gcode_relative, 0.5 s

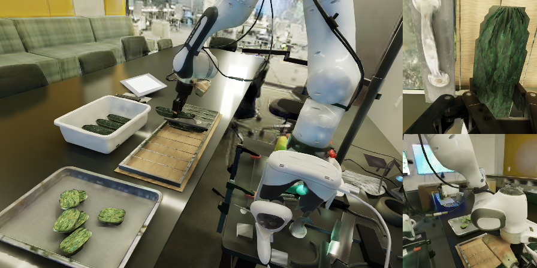R 550 -154 123, 17 3 -98, -13 99 1, 45. Camera 123 716 586, 28 -82 -50, -92 -38 12

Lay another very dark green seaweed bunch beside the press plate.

G91 G1 X-15.9 Y-9.1 Z-20.0 A0.0 B0.0 C0.0 S4.8
